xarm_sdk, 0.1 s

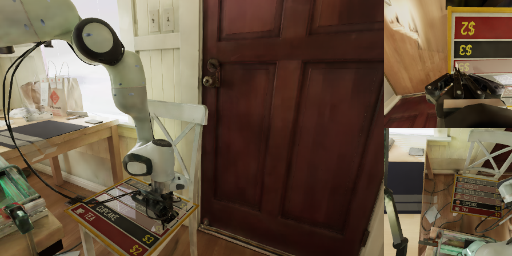R 408 -259 -254, -3 0 -100, -4 100 0, 2. Camera -20 -708 325, 77 57 -29, 59 -81 -1
arm.set_servo_cartesian([408.4, -259.0, -254.4, 179.9, -1.9, -177.8])
arm.set_gripper_position(16)

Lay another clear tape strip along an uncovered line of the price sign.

arm.set_servo_cartesian([408.3, -258.6, -254.3, 179.9, -2.0, -177.8])
arm.set_gripper_position(381)
